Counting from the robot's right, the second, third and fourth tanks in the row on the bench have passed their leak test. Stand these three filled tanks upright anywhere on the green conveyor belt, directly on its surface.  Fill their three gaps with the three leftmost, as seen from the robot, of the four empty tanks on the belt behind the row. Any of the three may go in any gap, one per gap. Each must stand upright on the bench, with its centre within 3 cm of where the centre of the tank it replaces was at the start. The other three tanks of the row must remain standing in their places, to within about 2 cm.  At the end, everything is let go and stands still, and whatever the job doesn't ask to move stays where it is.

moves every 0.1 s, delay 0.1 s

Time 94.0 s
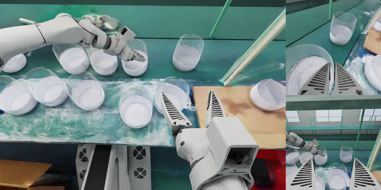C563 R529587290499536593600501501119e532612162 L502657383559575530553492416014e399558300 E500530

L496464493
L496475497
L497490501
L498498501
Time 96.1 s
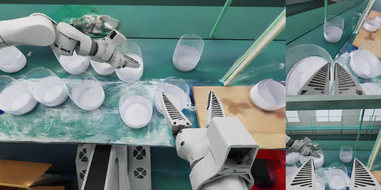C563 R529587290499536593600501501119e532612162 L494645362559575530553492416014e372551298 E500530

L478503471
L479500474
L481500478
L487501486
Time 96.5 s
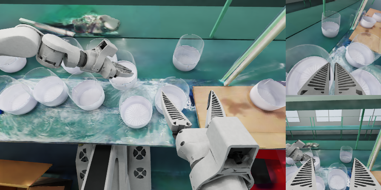C563 R529587290499536593600501501119e532612162 L486647350558576530553492416014e361552295 E500530

L493508493
L497513496
L497515496e496516500
L498512497e496515500
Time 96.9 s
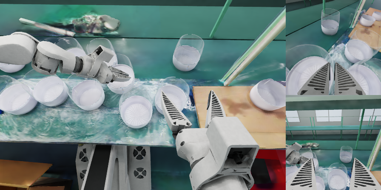C563 R529587290499536593600501501119e532612162 L483650347559575530553492416014e357554293 E500530

L497513496
L498508497
L499506499
L500506500
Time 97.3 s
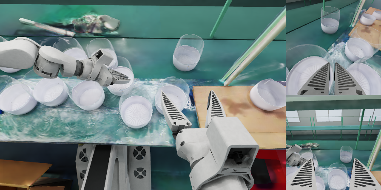C563 R529587290499536593600501501119e532612162 L482653346558575530553492416014e356558293 E500530

L501506500
L501506500
L501506500
L501505500
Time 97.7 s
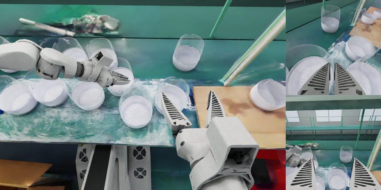C563 R529587290499536593600501501119e532612162 L482655346558576530553492416014e356559293 E500530

L502503500
L502502500
L502501499
hold
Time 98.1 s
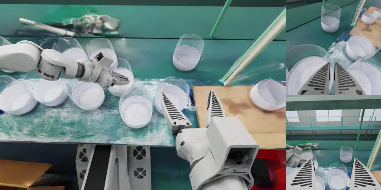C563 R529587290499536593600501501119e532612162 L482656346558575530553492416014e356559293 E500530

hold
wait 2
L500500501500500500540
L498500503500500500540
L497500504500500500540
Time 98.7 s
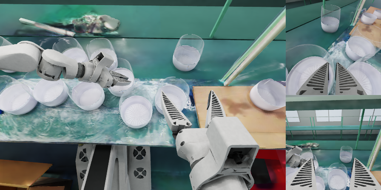C563 R529587290499536593600501501119e532612162 L482656347559575530553492416034e356559294 E500530

L497500504500500501526
L495490502500499501517
L494481498500500501507
L492468497
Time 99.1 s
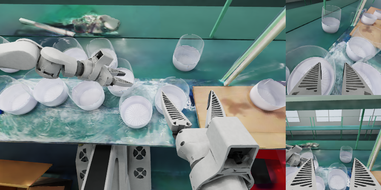C563 R529587290499536593600501501119e532612162 L482654347558575530554492416071e355558293 E500530

L490460496
L489457497e486483489
L488458497e486486488
L487462495
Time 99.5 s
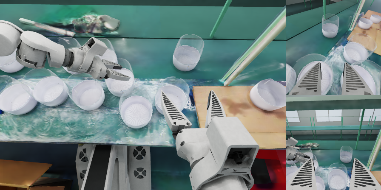C563 R529587290499536593600501501119e532612162 L479637346559575530553492416072e352550289 E500530

L488460496
L492475499
L495492500
L497500499
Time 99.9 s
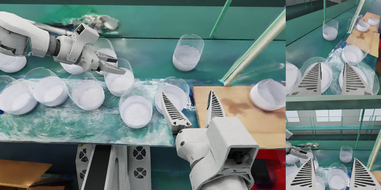C563 R529587290499536593600501501119e532612162 L477625345559575530553492416072e349545286 E500530

L498500499
L498500499
L498501499
hold
hold
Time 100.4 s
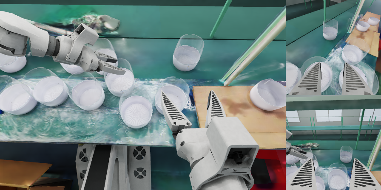C563 R529587290499536593600501501119e532612162 L476625344558576530553492416072e349545286 E500530

hold
hold
hold
hold
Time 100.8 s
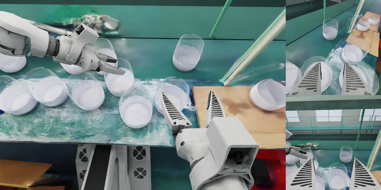C563 R529587290499536593600501501119e532612162 L476625344558576530553492416072e349545286 E500530

hold
hold
hold
hold
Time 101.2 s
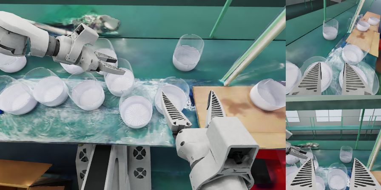C563 R529587290499536593600501501119e532612162 L476625344558576530553492416072e349545286 E500530

hold
hold
hold
hold
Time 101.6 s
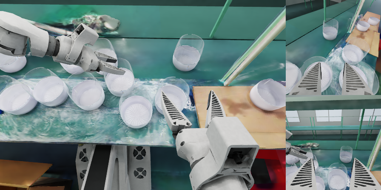C563 R529587290499536593600501501119e532612162 L476625344558576530553492416072e349545286 E500530

done
